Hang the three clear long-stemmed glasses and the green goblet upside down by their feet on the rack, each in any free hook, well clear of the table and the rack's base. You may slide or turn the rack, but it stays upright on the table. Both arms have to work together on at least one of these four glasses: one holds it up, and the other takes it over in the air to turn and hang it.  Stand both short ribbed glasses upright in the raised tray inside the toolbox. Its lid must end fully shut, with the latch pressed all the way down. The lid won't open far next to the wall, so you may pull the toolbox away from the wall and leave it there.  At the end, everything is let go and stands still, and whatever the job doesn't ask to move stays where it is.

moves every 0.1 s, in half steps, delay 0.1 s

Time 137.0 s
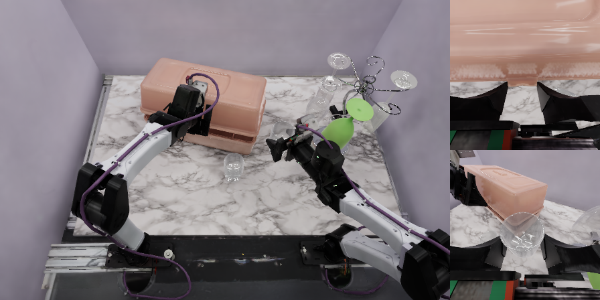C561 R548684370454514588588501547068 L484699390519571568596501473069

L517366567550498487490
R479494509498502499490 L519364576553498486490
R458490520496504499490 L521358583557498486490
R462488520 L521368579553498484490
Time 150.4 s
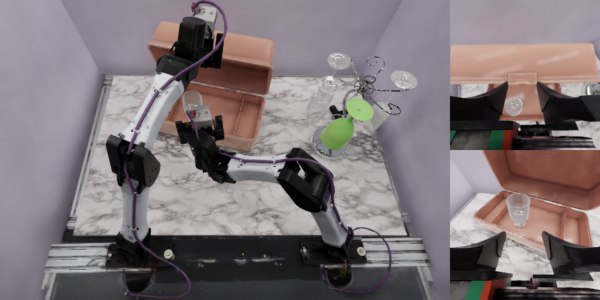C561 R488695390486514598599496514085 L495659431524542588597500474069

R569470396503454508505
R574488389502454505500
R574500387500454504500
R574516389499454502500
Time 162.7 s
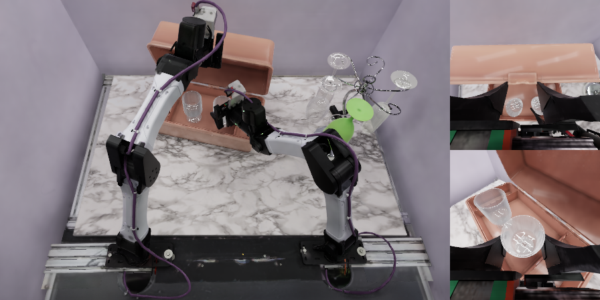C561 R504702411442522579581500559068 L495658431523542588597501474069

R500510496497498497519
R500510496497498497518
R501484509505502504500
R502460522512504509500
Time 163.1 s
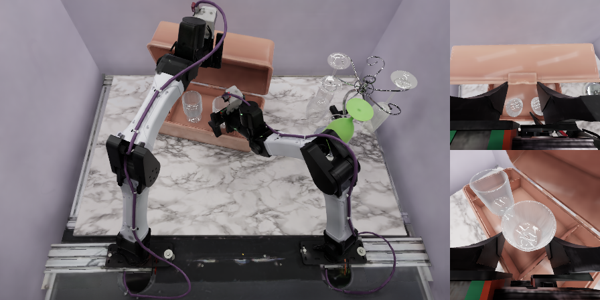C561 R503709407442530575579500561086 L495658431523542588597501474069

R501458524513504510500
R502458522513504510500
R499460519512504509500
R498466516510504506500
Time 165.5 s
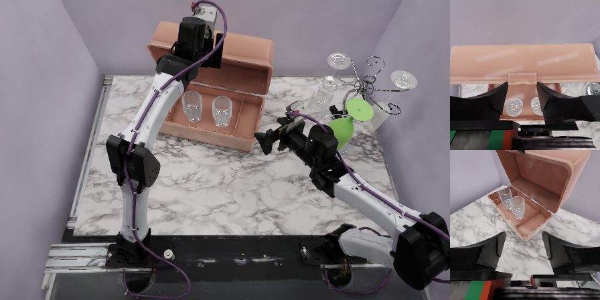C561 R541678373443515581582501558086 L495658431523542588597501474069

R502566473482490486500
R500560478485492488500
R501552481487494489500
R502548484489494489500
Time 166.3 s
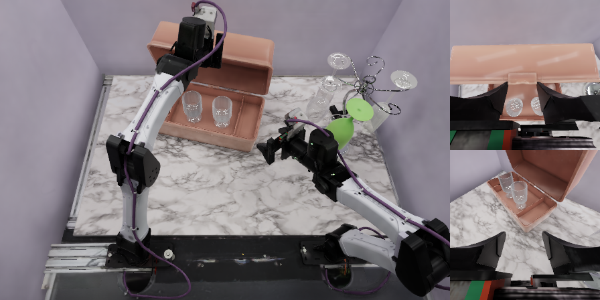C561 R542687369441526577579501561086 L495658431523542588597501474069

R500496500
R499494502
R499494502
R499494502
R499494502
R499494502
R499494502
R499494502
R499494502
R499494502
R499494502
R499496502
R499496502
R499496502
R501496503
R501496503 L497510486
R499496502 L495520470
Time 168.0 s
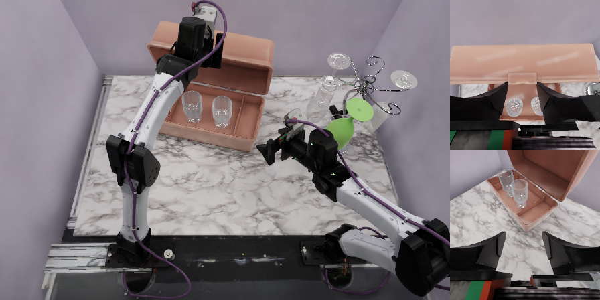C561 R542687369441526576579500561086 L495658431523542588597501474069

R500496500 L489530453
R500496500 L485540440
R501496503 L481548434493500502490
R500496500 L481556433493498502490
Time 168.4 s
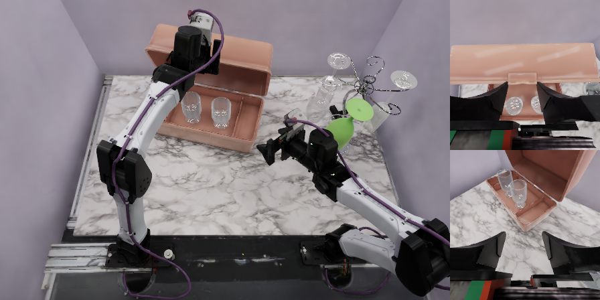C561 R542687369441526576579500561086 L493659426524538589596501474069

R500496500 L484566431490498503490
L487578430488498502490
L488590433486498503490
L490602434485498505490
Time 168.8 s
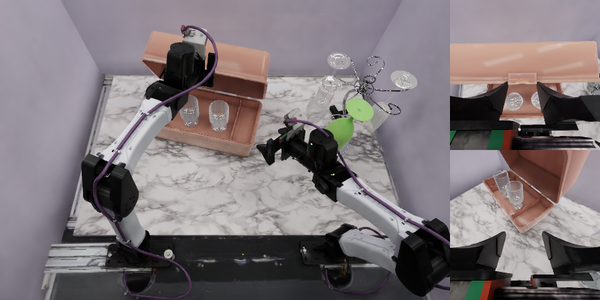C561 R542687369441526576579500561086 L490662416525534591596501473069

L491614436488498504490
L492624439490498503490
L493634441495498502490
L493642446496498500490
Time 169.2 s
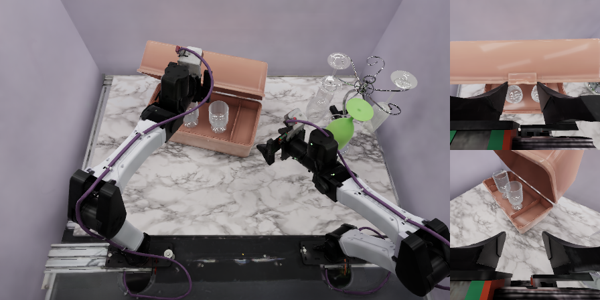C561 R542687369441526576579500561086 L487667408525527593596501474069

L496650451497498501490
L496660455496498500490
L501646470486498503490
L502656473483498504490
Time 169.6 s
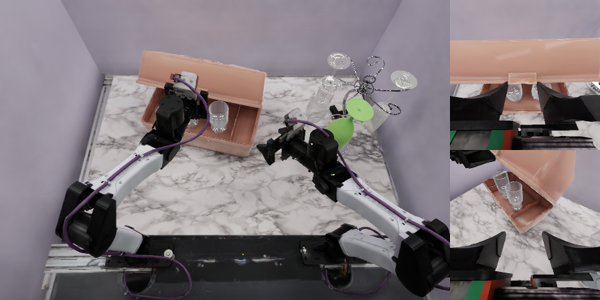C561 R542686369441526576579500561086 L486673401526512596596501474069

L503648482476498508490
L504644484471498508490
L504662480471498508490
L505660483468498509490
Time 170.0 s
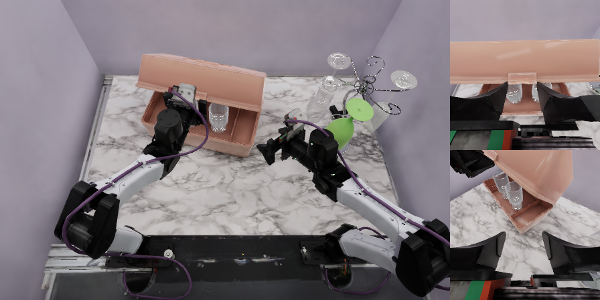C561 R542686369441526576579500561086 L485674399526503596597501474069

L504658484467500508490
L506648491460500510490
L507648494457500511490
L507648492457500511490
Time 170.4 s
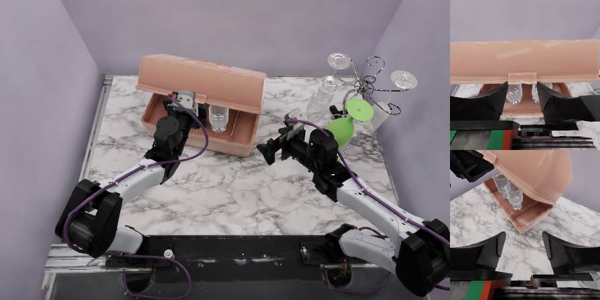C561 R542686369441526576579500561086 L485675398526498597597501474069

L507648492457500511490
L506646491456500513490
L505644493454500512490
L503658488459500512490
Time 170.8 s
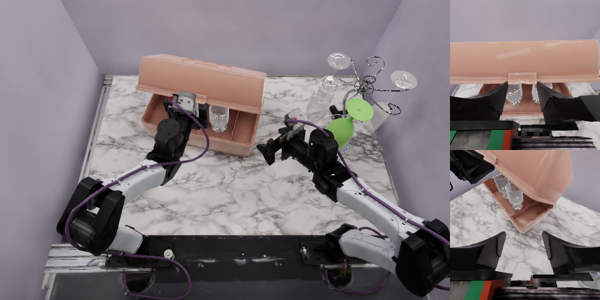C561 R542686369441526576579500561086 L485676398525496597597501475069

L503656488457502511490
L502652490456502513490
L500660489457502511490
L500654489457502511490
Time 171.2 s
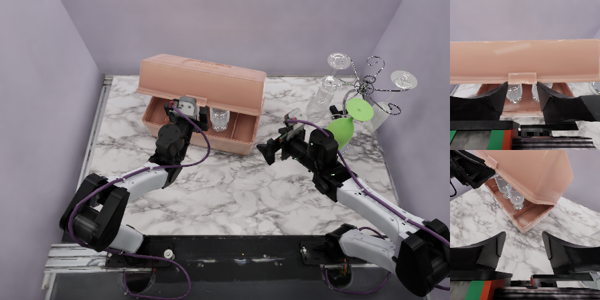C561 R542686369441526576579500561086 L485678398524493597597501476069

L500650489456502513490
L501654492459502512490
L499654491464502510490
L499646491464502510490
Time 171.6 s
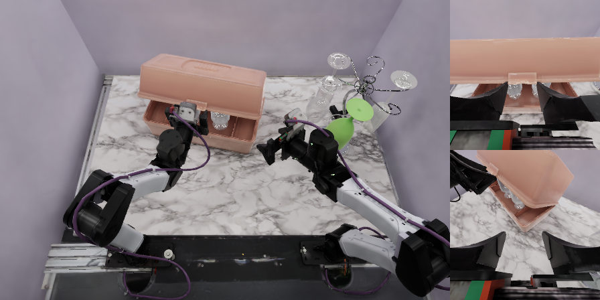C561 R542686369441526576579500561086 L485684396524493597597501476069

L498640493466502510490
L500620494473502509490
L500602494478502506490
L500592496481502505490
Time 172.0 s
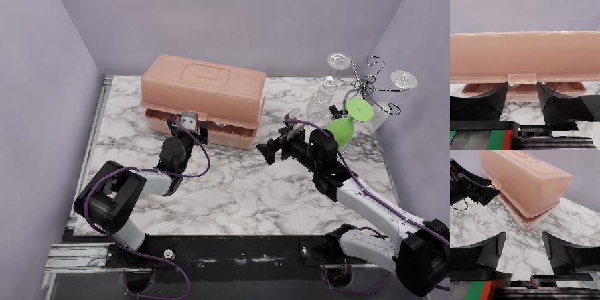C561 R542686369441526576579500561086 L485696395525499597597501476069

L501578498483502504490
L500566500486502503490
L502552501488502504490
L502542501488502504490
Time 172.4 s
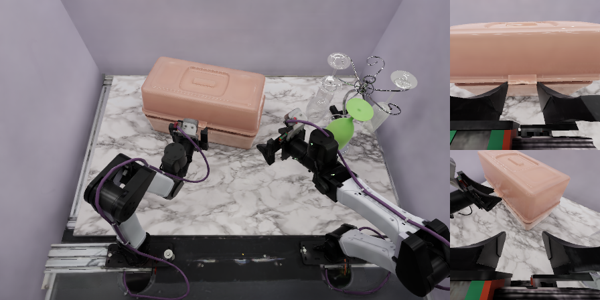C561 R542686369441526576579500561086 L485704394525502597597501475069

L501532503490502503490
L501528503490502503490
L501528503490502503490
L501528503490502503490
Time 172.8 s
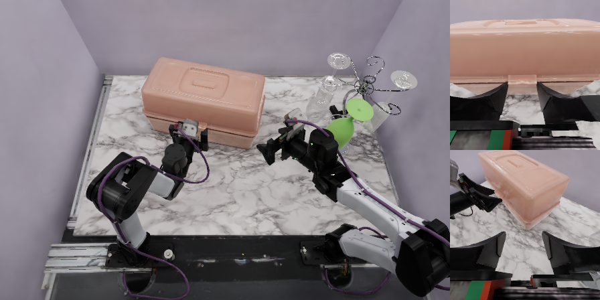C561 R542686369441526576579500561086 L485705394525503597597501475069

L502528501490502503514
L502524501490502503511
L502516501493502502511
L502514501495502502500
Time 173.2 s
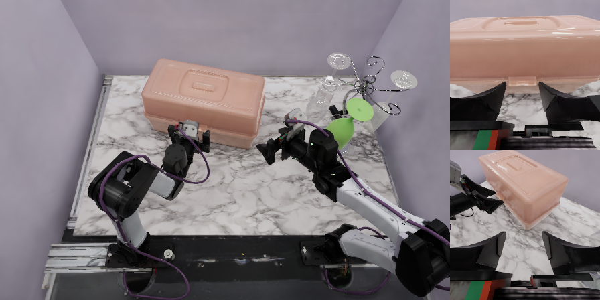C561 R542686369441526576579500561086 L485707394525504597597501475080

L504512500495502502500
L504512500495502502500
L502512501495502502500
L502510501
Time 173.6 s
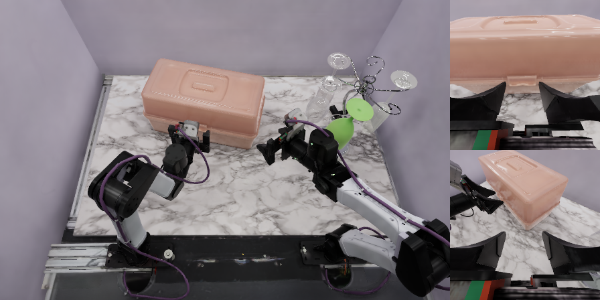C561 R542686369441526576579500561086 L485707394525505597597502475080

L498504484496502500500
L490500466496500500500
L487494452491500501507
L481488443488498502507
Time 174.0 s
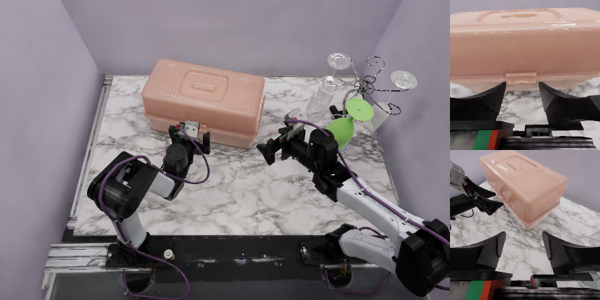C561 R542686369441526576579500561086 L484709392526508596597502474081

L484486447487498501505
L487500456486498503500
L483520461483496506505
L482532465482494508505
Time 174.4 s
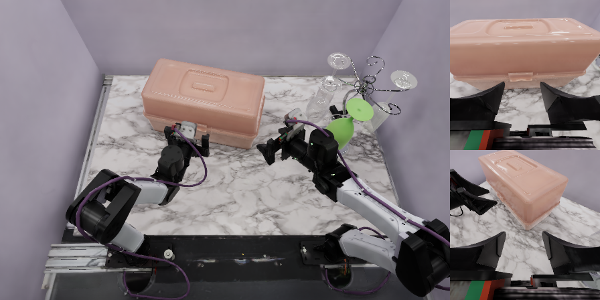C561 R542686369441526576579500561086 L484703387528509596596501472087

L482528465483494506500
L482520465485494505500
L481514467488494504500
L480516469488494504500
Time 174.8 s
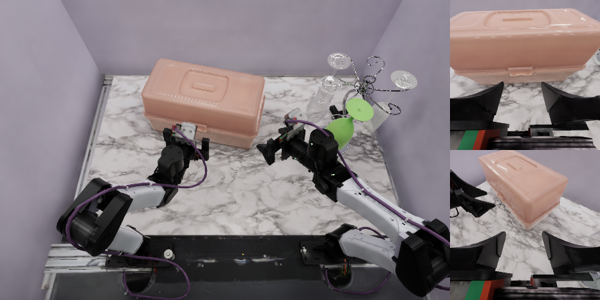C561 R542686369441526576579500561086 L483704384527516595596501472090

L482520474490496505500
L485522479492496503500
L487522484494496504500
L489520485495496502500
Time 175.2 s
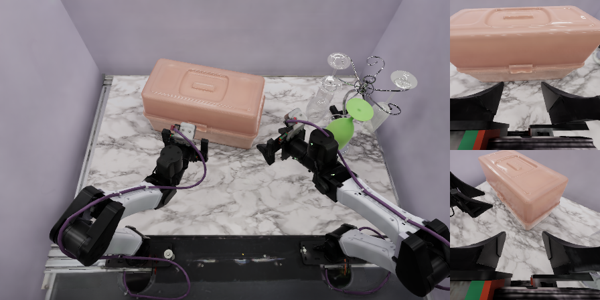C561 R542686369441526576579500561086 L483704382527519594596501472090

L488516487497496501500
L488514487
L489510489
L493498495
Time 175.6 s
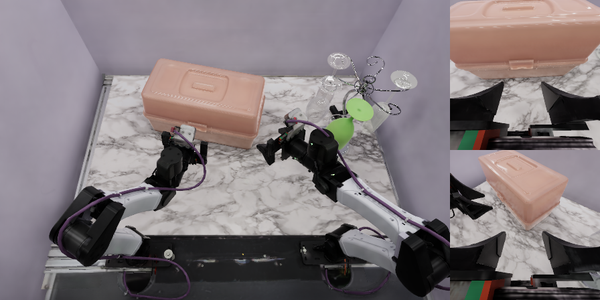C561 R542686369441526576579500561086 L482707380526522594596502473090

L498492499
L500494500
hold
hold
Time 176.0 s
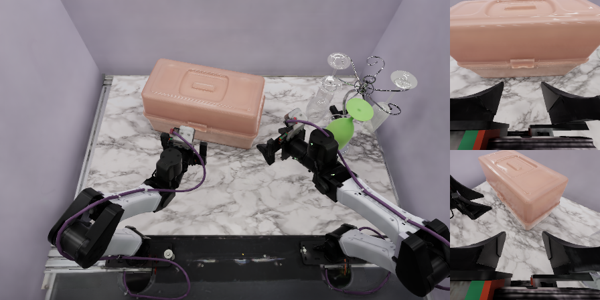C561 R542686369441526576579500561086 L481706380525521594597502474090

hold
L501496503
hold
hold
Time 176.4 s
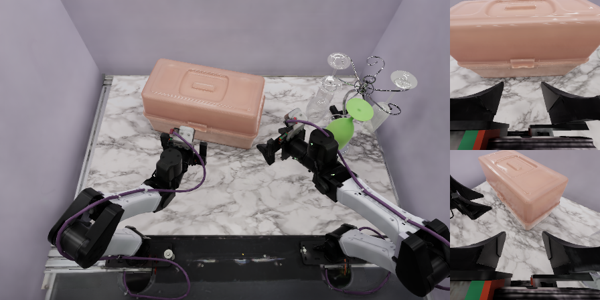C561 R542686369441526576579500561086 L481706380525521595597502474090

hold
hold
hold
hold
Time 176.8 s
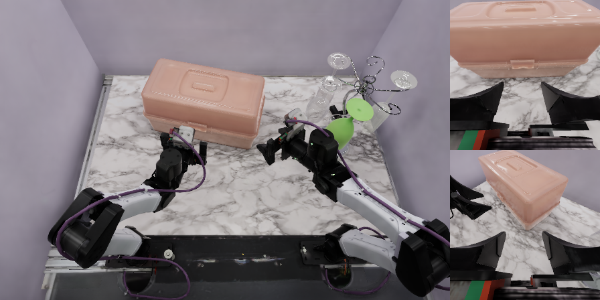C561 R542686369441526576579500561086 L481706380525520595597501474090

hold
hold
hold
hold
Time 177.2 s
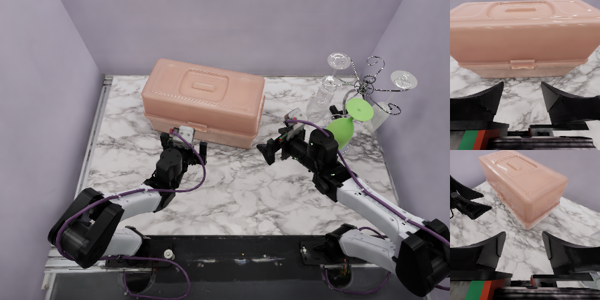C561 R542686369441526576579500561086 L481706380525520595597501474090

hold
hold
hold
hold
